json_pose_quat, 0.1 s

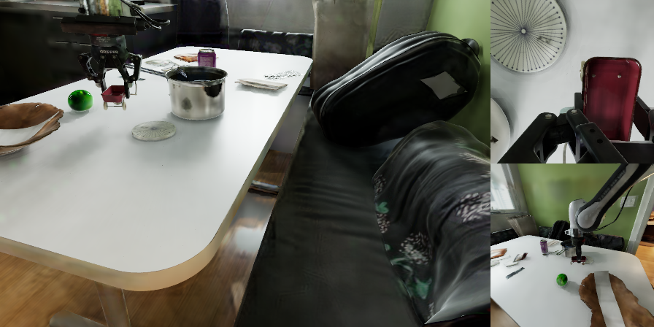R 624 205 75, -4 -2 -100, -74 67 1, 49. Camera 261 -506 314, 67 55 -50, 64 -76 3
{"arm": {"position": [0.624, 0.205, 0.075], "rotation": [0.022, 0.405, -0.914, 0.004], "gripper": 0.049}}

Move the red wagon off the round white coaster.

{"arm": {"position": [0.625, 0.217, 0.058], "rotation": [0.002, 0.373, -0.928, 0.003], "gripper": 0.009}}
